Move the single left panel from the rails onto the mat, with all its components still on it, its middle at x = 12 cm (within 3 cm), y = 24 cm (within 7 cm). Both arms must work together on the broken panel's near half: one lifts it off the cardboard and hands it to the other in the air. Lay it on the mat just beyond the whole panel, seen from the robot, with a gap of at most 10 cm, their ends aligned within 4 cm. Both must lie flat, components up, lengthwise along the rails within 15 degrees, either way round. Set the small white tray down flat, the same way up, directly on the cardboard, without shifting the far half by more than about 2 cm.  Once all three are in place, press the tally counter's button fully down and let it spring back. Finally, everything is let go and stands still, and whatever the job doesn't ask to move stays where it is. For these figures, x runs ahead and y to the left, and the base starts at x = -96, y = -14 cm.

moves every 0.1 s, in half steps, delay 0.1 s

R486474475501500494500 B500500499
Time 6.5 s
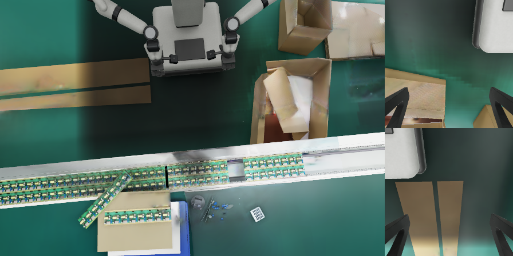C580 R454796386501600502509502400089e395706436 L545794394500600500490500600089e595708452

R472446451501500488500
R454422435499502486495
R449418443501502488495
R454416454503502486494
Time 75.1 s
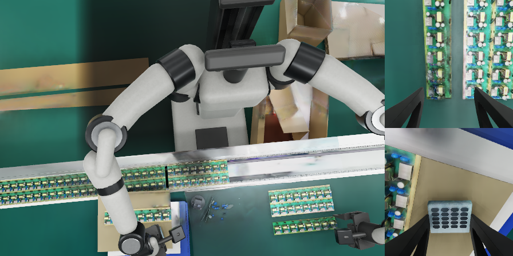C580 R467716190501600500536500407044e450628271 L625710201470595497491500600055e613632283

R496504500500502500514
R496504500500502500513
R498500500500502500505
R498498498
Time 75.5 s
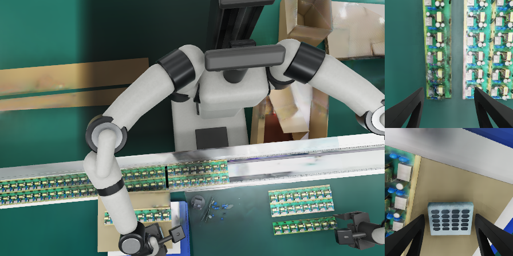C580 R466717190501600500535500406056e450628271 L625710201470595497491500600055e613632283

hold
hold
R500486500
R500474500
R500456500
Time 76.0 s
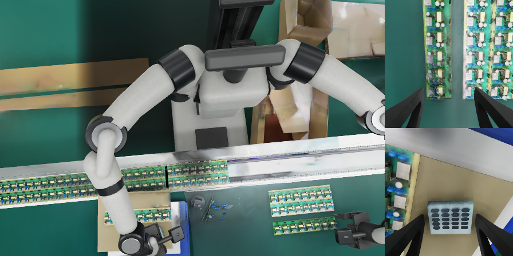C580 R466716190501600500535500406056e450627272 L625710201470595497491500600055e613632283

R502440500
R500442500500500500460
R500448500500500498460
R500470502500498498460
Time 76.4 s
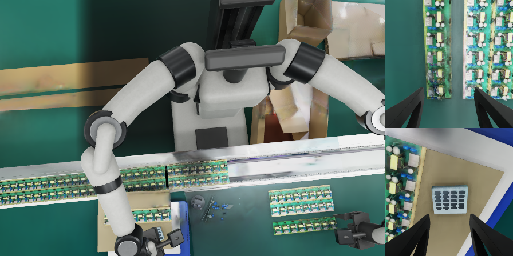C580 R466707190500600500534500406024e450625273 L625710201470595497491500600055e613632283

R500484502500498498477
R500494504
R500494504
R500494502
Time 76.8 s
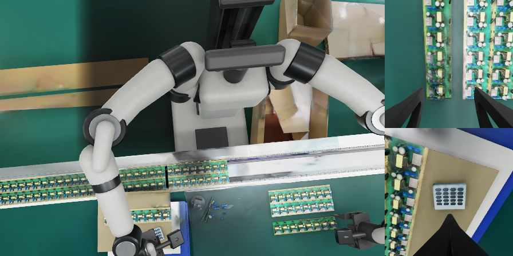C580 R466706190500600500535500406000e450624274 L625710201470595497491500600055e613632283

R500494502
R502494502
R502496502
hold
hold
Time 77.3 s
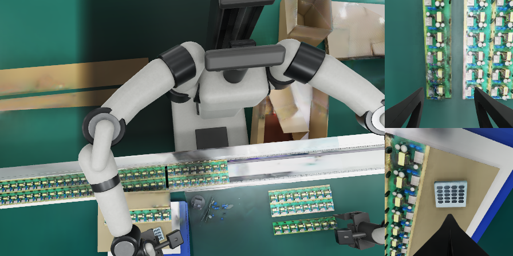C580 R465705190500600500535500406000e450624275 L625710201470595497491500600055e613632283

hold
R512500501e502498500
R541498508498504498500e504494502
R583496520496506496500e505488507
R613498535497508494500e507482509
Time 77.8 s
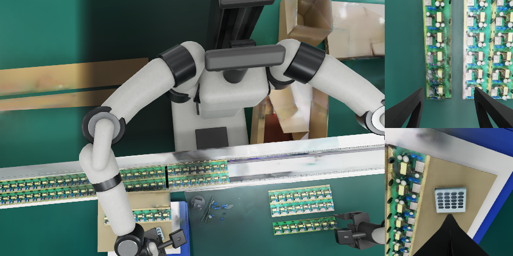C580 R473705193502600500532499405000e450623275 L625710201470595497491500600055e613632283

R622500551498510496500e511480511
R616500569498510500500e511480511
R605502582500506502500e511480513
R580504586501506506500e511482511
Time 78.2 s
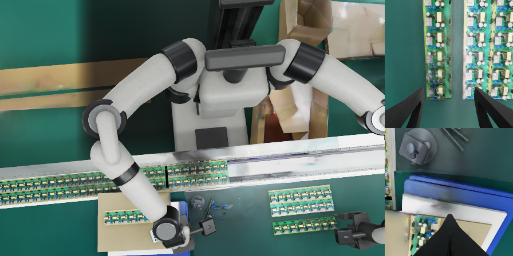C580 R496704206505600500526499403000e452619278 L625710201470595497491500600055e613632283

R552506571501506508500e509486509
R530508549499502506500e508490505
R508508519e504496500
R498506504
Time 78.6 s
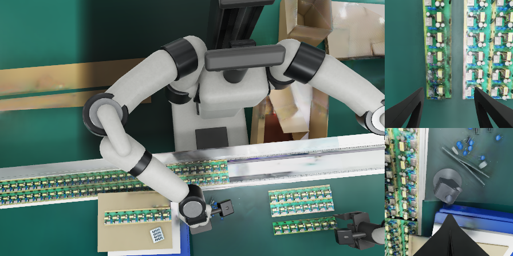C580 R504704216502600501524500403000e453617279 L625710201470595497491500600055e613632283

R496506500
R496504500
R496504500
R496506500
R498504500
